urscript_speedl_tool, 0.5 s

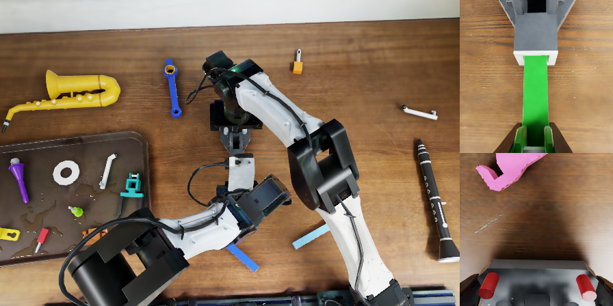R 13 871 409, 0 100 7, 100 0 4, 77. L 20 860 252, -4 78 63, 100 1 5, 18. Camera 890, 0 93 36, 100 0 0

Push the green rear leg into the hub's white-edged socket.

speedl(in_tool([-0.004, 0.001, 0.001, 0.00, -0.02, -0.01]), a=5) # right
rq_move(79) # right
speedl(in_tool([0.008, 0.002, 0.004, 0.00, 0.02, -0.01]), a=5) # left
rq_move(240) # left
